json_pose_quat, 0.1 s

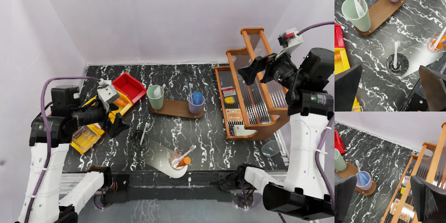R 324 -280 407, 89 42 -18, 43 -90 0, 90. L 185 189 303, 49 -71 -51, -82 -57 2, 89. Camera -123 11 849, 51 2 -86, 0 -100 -2
{"right": {"position": [0.324, -0.280, 0.407], "rotation": [0.142, -0.750, -0.167, -0.624], "gripper": 0.090}, "left": {"position": [0.185, 0.189, 0.303], "rotation": [0.237, 0.773, -0.395, 0.435], "gripper": 0.089}}

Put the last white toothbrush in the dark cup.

{"right": {"position": [0.324, -0.279, 0.408], "rotation": [0.143, -0.750, -0.168, -0.624]}, "left": {"position": [0.184, 0.191, 0.301], "rotation": [0.237, 0.780, -0.391, 0.427], "gripper": 0.090}}
